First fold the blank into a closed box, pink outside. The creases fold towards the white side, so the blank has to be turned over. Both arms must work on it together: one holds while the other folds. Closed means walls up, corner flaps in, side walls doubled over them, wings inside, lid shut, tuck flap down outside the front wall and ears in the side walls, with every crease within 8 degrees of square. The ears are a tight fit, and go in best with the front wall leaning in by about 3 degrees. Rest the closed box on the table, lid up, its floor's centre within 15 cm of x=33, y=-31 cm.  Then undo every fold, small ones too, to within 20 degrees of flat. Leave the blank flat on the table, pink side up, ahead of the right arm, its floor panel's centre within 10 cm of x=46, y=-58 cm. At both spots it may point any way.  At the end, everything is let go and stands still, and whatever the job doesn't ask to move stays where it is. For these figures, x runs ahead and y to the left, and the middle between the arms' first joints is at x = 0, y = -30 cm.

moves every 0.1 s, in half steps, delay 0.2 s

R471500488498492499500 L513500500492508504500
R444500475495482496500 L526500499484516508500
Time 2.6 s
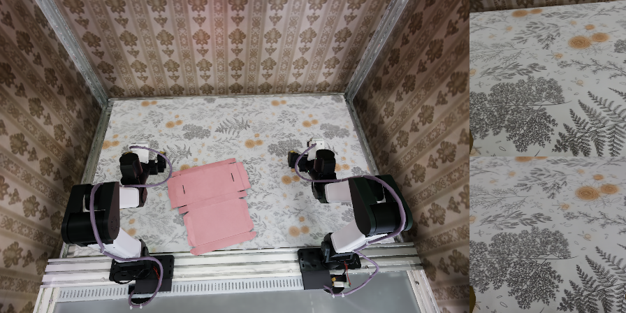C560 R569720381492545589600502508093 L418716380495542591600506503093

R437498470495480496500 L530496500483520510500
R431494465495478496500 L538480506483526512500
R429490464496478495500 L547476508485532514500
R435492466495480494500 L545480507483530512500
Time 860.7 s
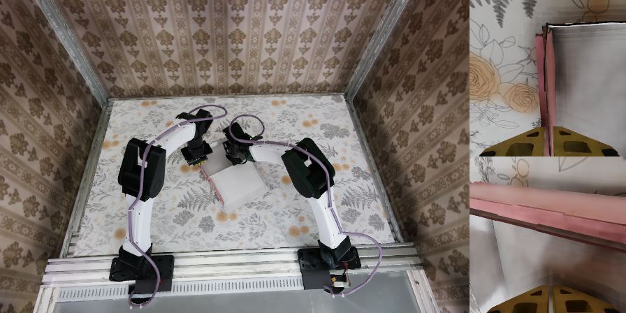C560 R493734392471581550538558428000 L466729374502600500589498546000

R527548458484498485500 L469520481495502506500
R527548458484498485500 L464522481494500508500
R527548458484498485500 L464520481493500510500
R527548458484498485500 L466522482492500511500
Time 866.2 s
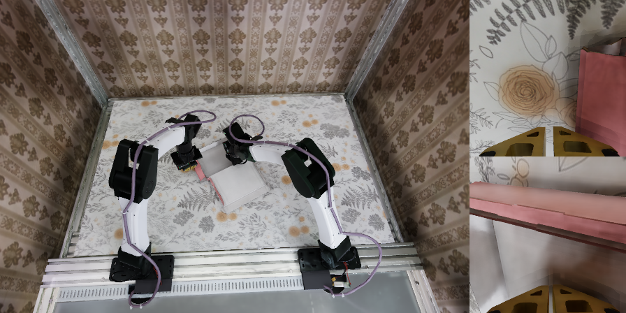C560 R493734392471581550538558428000 L456732370499600497589502546000

R527548458484498485500 L544472518
R527548458484498485500 L536506512
R527548458484498485500 L519524502494494501540
R527548458484498485500 L511530498493494502540
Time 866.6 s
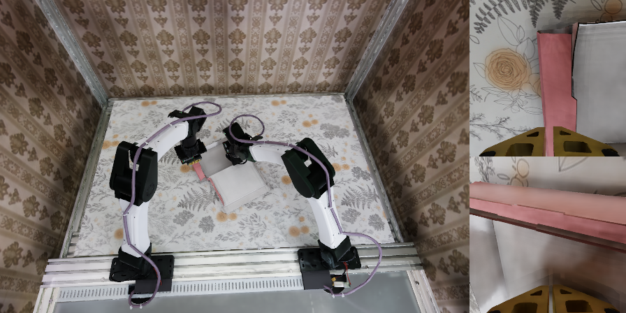C560 R493734392471581550538558428000 L462722372501600502590499543000

R527548458484498485500 L507528500493494502540
R527548458484498485500 L507526500494494501517
R527548458484498485500 L507526500494496501510
R527548458484498485500 L507526500494496501500
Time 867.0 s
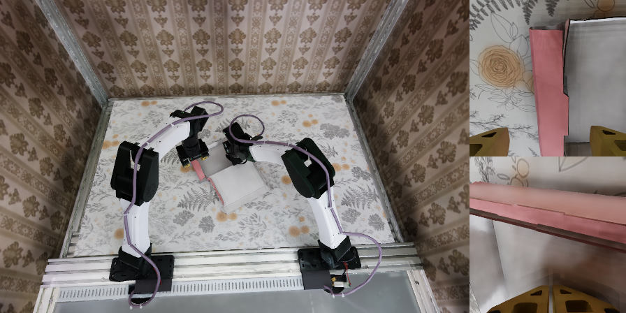C560 R493734392471581550538558428000 L463723372501600501590499544051

R527548458484498485500 L507522500494496501500
R527548458484498485500 L506512502
R527548458484498485500 L505502504
R527548458484498485500 L503510502
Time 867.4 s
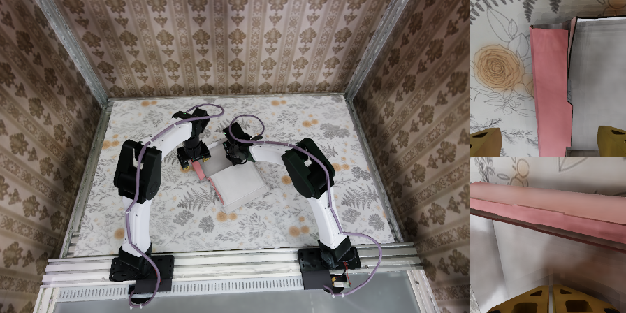C560 R493734392471581550538558428000 L463726372499600498589502546056

R527548458484498485500 L501522498
R527548458484498485500 L501530498
R527548458484498485500 L501532498
R527548458484498485500 L498536496
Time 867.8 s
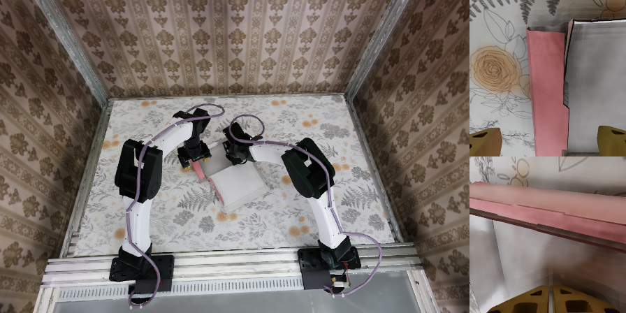C560 R493734392471581550538558428000 L464727373500600499589501547056

R527548458484498485500 L498536496
R527548458484498485500 L499536494
R527548458484498485500 L498536496
R527548458484498485500 L498536496
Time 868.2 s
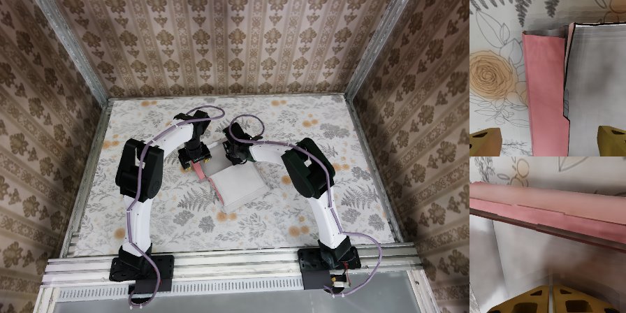C560 R493734392471581550537558428000 L464730372500600499588501547056

R527548458484498485500 L498532496
R527548458484498485500 L498526496
R527548458484498485500 L498520496
R527548458484498485500 L496518495
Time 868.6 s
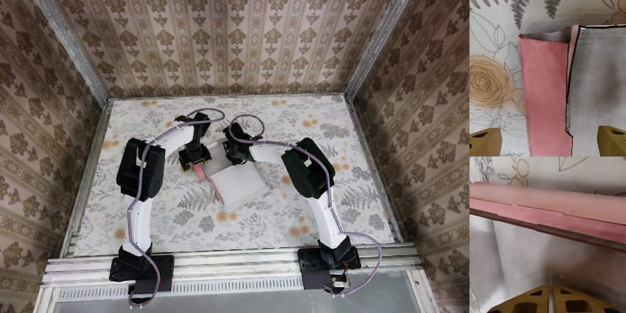C560 R493734392471581550537558428000 L464732372500600499588501547056

R527548458484498485500 L498518493
R527548458484498485500 L498518493
R527548458484498485500 L496514495
R527548458484498485500 L498508499
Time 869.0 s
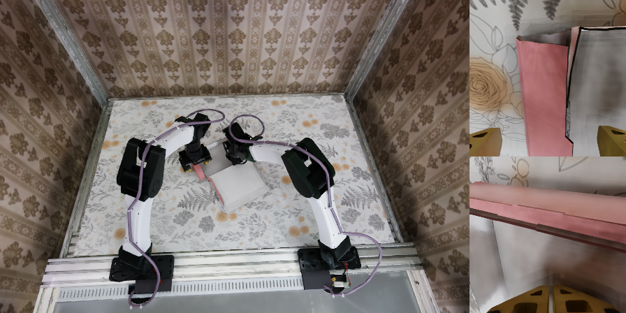C560 R493734392471581550537558428000 L464733372500600499588501547056

R527548458484498485500 L500504500
R527548458484498485500
R527548458484498485500
R527548458484498485500
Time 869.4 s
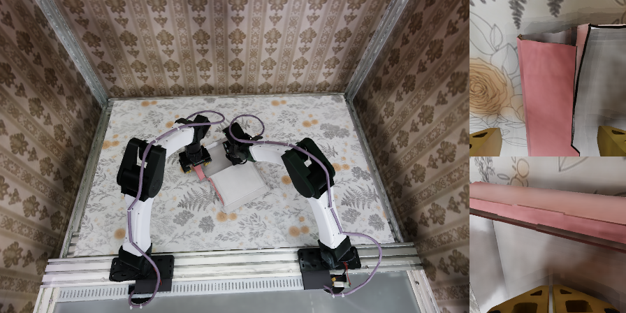C560 R493734392471581550537558428000 L463734372500600499588501547056

R527548458484498485500
R527548458484498485500 L491500496
R527548458484498485500 L484500491
R527548458484498485500 L480498490
R527548458484498485500 L480492493
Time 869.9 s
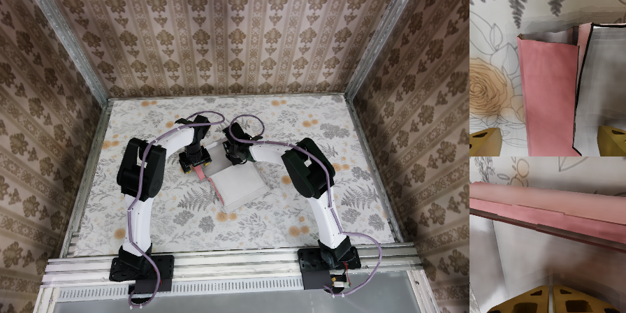C560 R493734392471581550537558428000 L463735371499600497588502547056

R527548458484498485500 L483490492
R527548458484498485500 L483490492
R527548458484498485500 L479484492
R527548458484498485500 L477480490
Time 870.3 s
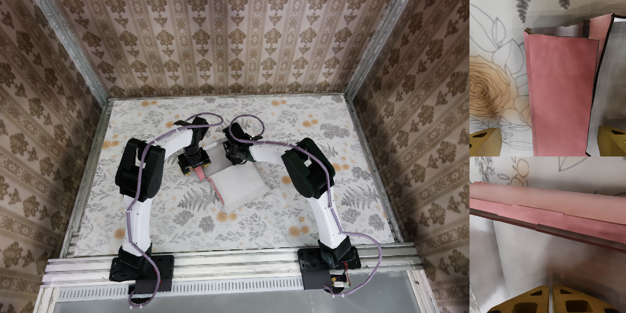C560 R493734392471581550537558428000 L463736371502600498589499546056

R527548458484498485500 L474476488
R527548458484498485500 L471472485
R527548458484498485500 L469468484
R527548458484498485500 L469466484
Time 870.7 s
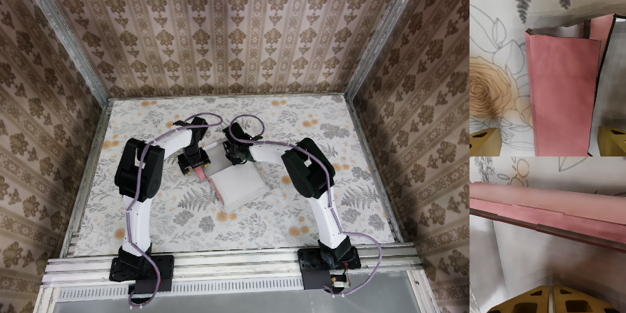C560 R493734392471581550537558428000 L463736370502600498589499546056

R527548458484498485500 L469464484
R527548458484498485500 L469460484501502506500
R527548458484498485500 L466462485502502507500
R527548458484498485500 L464462485504502505500
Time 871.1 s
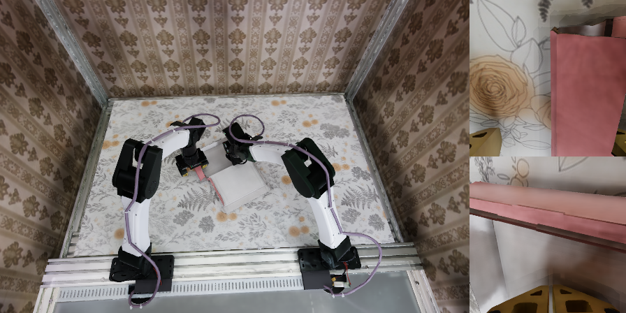C560 R493734392471581550537558428000 L460736369502600497589499546056

R527548458484498485500 L460464483504502505500
R527548458484498485500 L458468483504502505500
R527548458484498485500 L458476486504502505500
R527548458484498485500 L463478489506502505500
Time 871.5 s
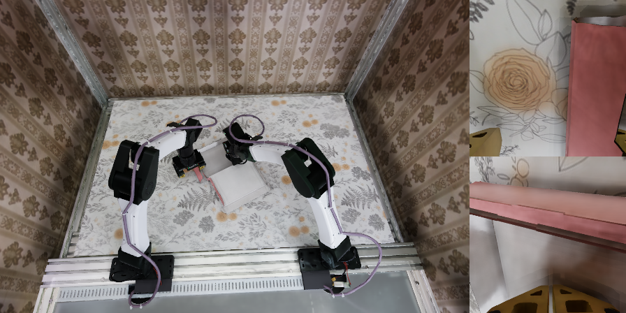C560 R493734392471581550537558428000 L457735367502600496589500546057

R527548458484498485500 L468478496509502504500
R527548458484498485500 L470482497509502504500
R529548459485498486500 L471482498506502505500
R529548459485500486500 L470488497505500506500
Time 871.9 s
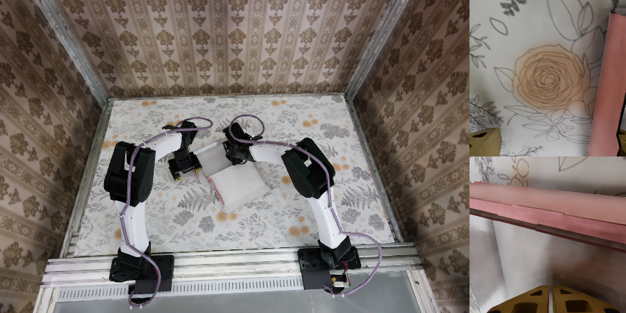C560 R493734392471581550537558428000 L455736365503600497589499546057

R529548459484500485500 L466492495504500508500
R530548460484500485500 L466494495503500510500
R532548461484500485500 L465498493503498510500
R530548460484500485500 L463504492500498510500
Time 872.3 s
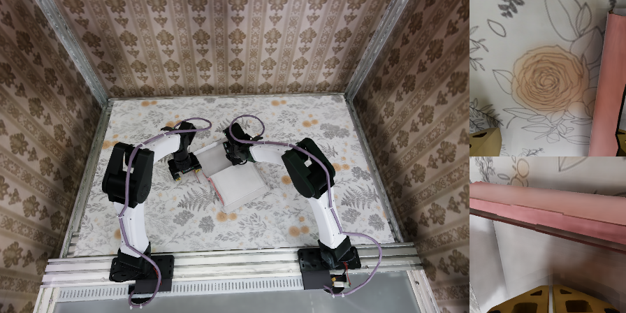C560 R493734392470581551537559428000 L455736365505600498589497545057

R530548460484500485500 L462506491500498510500
R530548460484500485500 L462504491499498512500
R530548460484500485500 L462504491499498512500
R530548460484500485500 L462506491499498512500
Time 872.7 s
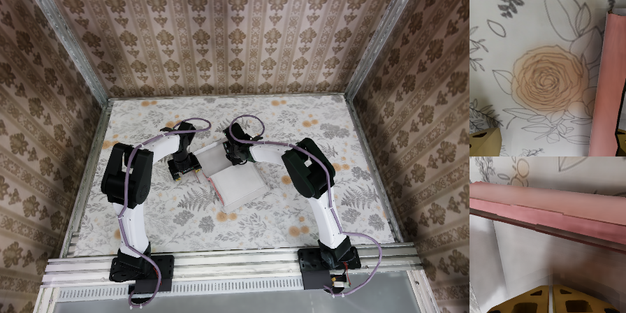C560 R493734392470581551537559428000 L455736365505600499589496545057

R530548460484500485500 L462506491499498512500
R530548460484500485500 L462504491499498512500
R530548460484500485500 L462506491499498512500
R530548460484500485500 L462506491499498512500
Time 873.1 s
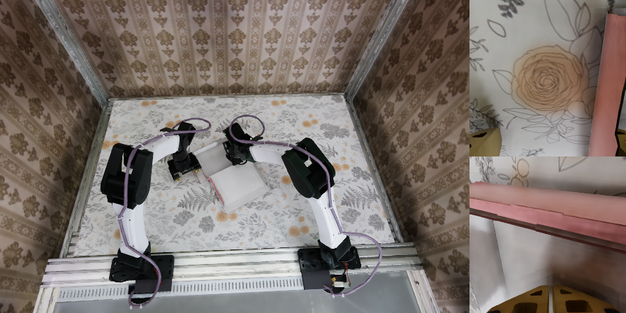C560 R493734392470581551537559428000 L455736365506600499589495545057

R530548460484500485500 L462506491499498512500
R530548460484500485500 L462506491498498513500
R530548460484500485500 L462506491498498513500
R530548460484500485500 L462506491498498513500
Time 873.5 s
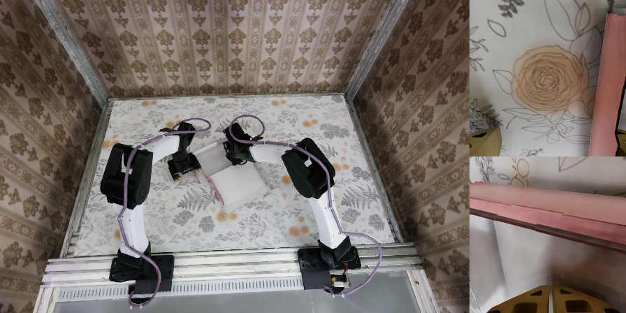C560 R493734392470581551537559428000 L455736365506600500589495545057

R530548460484500485500 L462506491498498513500
R530548460484500485500 L468500496498498513500
R530548460484500485500 L476494499498498513500
R530548460484500485500 L482488504498498513500
R530548460484500485500 L490484507498498513500
R530548460484500485500 L486472505498498513500
R530548460484500485500 L482460504499498512500
R530548460484500485500 L472462497500498510500
R530548460484500485500 L469468491501498508500
R530548460484500485500 L464470488501498508500
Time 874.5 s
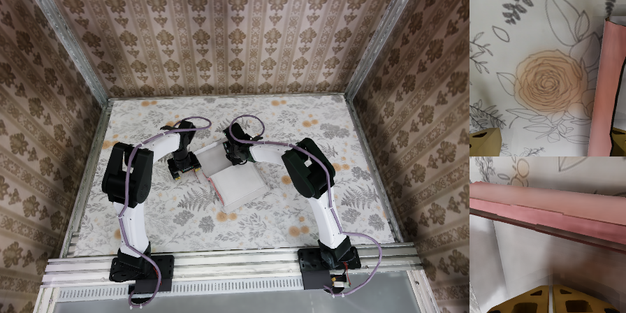C560 R493734392470581551537559428000 L454735366503600498589498545057

R530548460484500485500 L458472483501498508500
R530548460484500485500 L458472483501498508500
R530548460484500485500 L461470485501500508500
R530548460484500485500 L462474487500500510500
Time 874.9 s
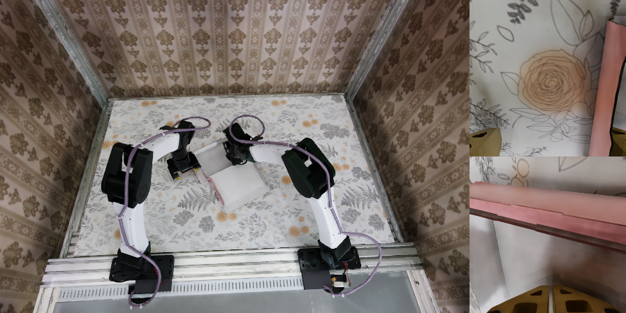C560 R493734392470581551537559428000 L454735365504600498589497545057

R530548460484500485500 L464478485500500510500
R530548460484500485500 L462482484500498510500
R530548460484500485500 L462484484500498510500
R530548460484500485500 L464490485499498512500
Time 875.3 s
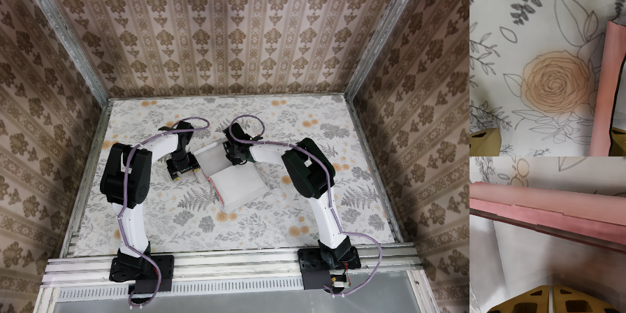C560 R493734392470581551537559428000 L453736365505600499589496545057

R530548460484500485500 L465494486499498512500
R530548460484498485500 L465494486498498513500
R530548460484500485500 L467500487498498513500
R530548460484500485500 L467504487498498513500
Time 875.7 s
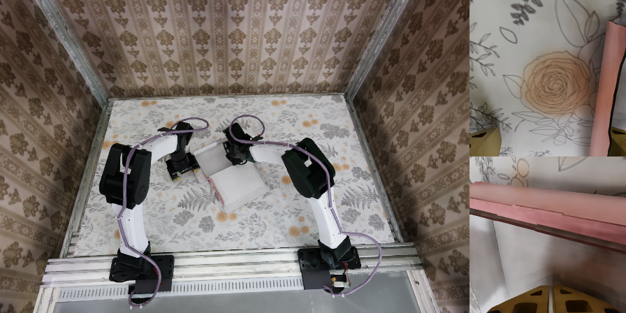C560 R493734392470581551537559428000 L453736365506600499589495545057

R529548459484498485500 L467504487498498513500
R530548460484500485500 L467504487498498513500
R529548459484498485500 L467504487498498513500
R530548460484498485500 L467504487498498513500
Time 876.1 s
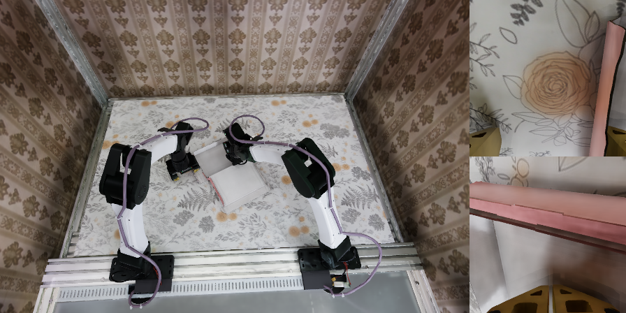C560 R493734392470581551537559428000 L453736365506600500589495545057

R530548460484500485500 L467504487498498513500
R529548459484500485500 L467504487498498513500
R529548459484498485500 L467504487498498513500
R530548460484500485500 L467504487498498513500
R530548460484500485500 L467504487498498513500
R529548459484498485500 L467504487498498513500
R530548460484500485500 L467504487498498513500
R530548460484500485500 L467504487498498513500
R530548460484500485500 L467504487498498513500
R530548460484500485500 L476498492498498513500
R530548460484500485500 L484492495498498513500
R530548460484500485500 L490486500498498513500
R530548460484500485500 L498480506498498513500
R530548460484500485500 L494456505498498513500
R530548460484500485500 L494434505499498512500
R530548460484500485500 L512436511501498508500
R530548460484500485500 L530448517501498508500
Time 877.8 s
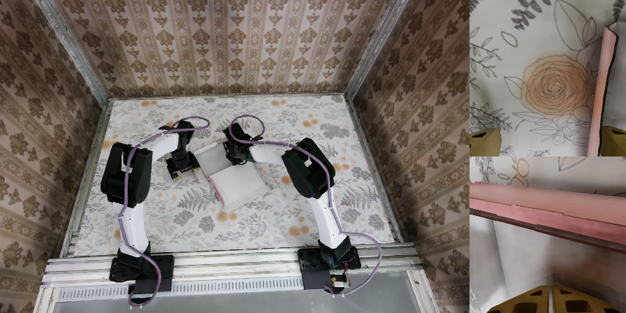C560 R493734392470581551537559428000 L453734366503600498589498545057

R530548460484500485500 L528462513501498506500
R530548460484500485500 L515478504498496506500
R530548460484500485500 L496488495497496508500
R530548460484500485500 L491486496497496508460
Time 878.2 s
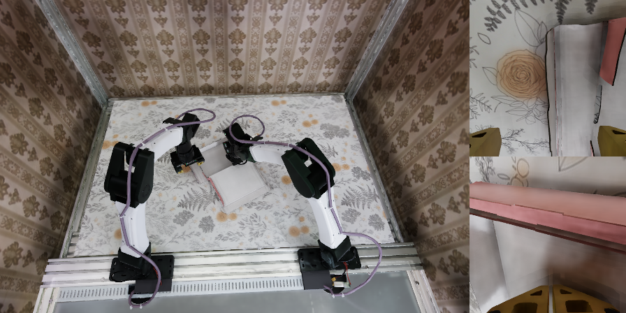C560 R493734392470581551537559428000 L458729369503600500590497544057

R530548460484500485500 L493484500500496507460
R530548460484500485500 L493484502501496506462
R530548460484500485500 L495486504501498506483
R530548460484500485500 L496490502
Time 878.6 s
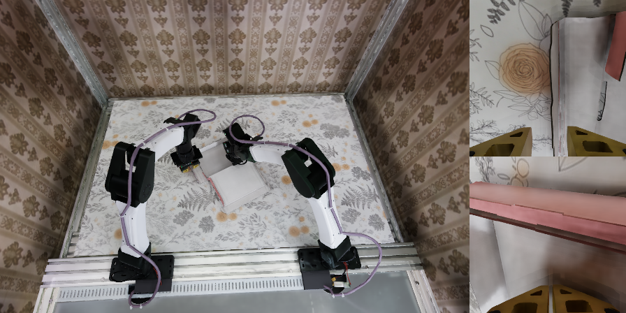C560 R493734392470581551537559428000 L458728368502600498589499545011

R530548460484500485500 L497494500
R530548460484500485500
R530548460484500485500
R530548460484500485500
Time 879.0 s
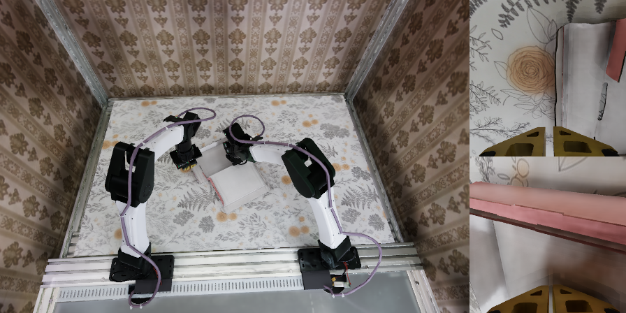C560 R493734392470581551537559428000 L457727368500600498589501546000

R530548460484500485500
R530548460484500485500 L502506501
R530548460484500485500 L502512501
R530548460484500485500 L502516501
R530548460484500485500 L500522500
R530548460484500485500 L497528500
R530548460484500485500 L494534498
R530548460484500485500 L491538496
R530548460484500485500 L489538494
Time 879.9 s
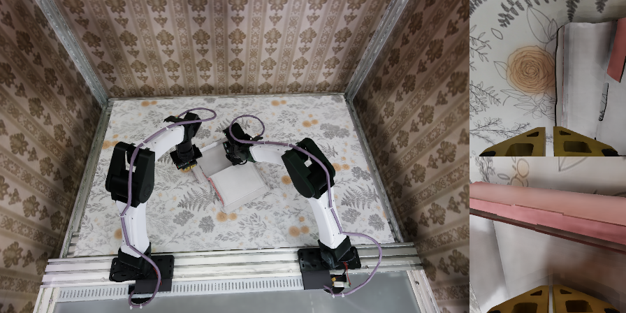C560 R493734392470581551537559428000 L457728368499600498589501546000

R530548460484500485500 L490536500
R530548460484500485500 L493536502
R530548460484500485500 L495532504
R530548460484500485500 L496536502
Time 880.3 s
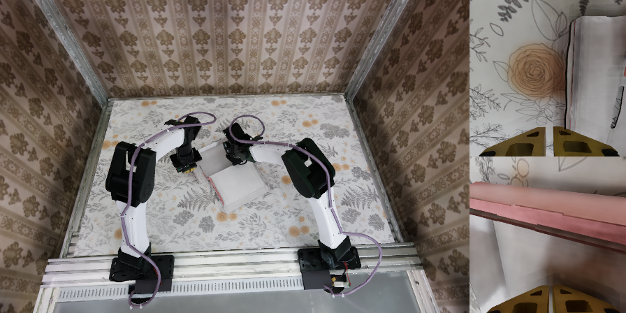C560 R493734392470581551537559428000 L456731367499600497589502546000

R530548460484500485500 L494538501
R530548460484500485500 L496536502
R530548460484500485500 L496528502
R530548460484500485500 L496522502
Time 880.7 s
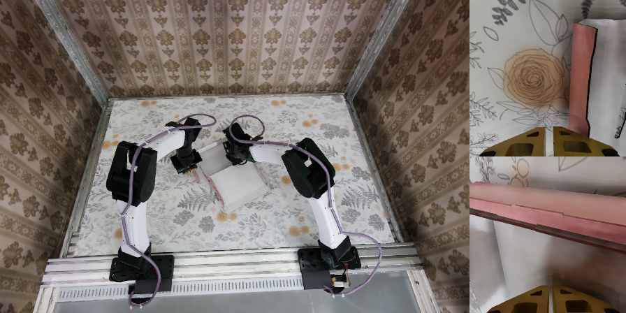C560 R493734392470581551537559428000 L456734367499600498589502546000

R530548460484500485500 L494518501
R530548460484498485500 L496518499
R530548460484500485500 L496518499
R530548460484498485500 L496514499
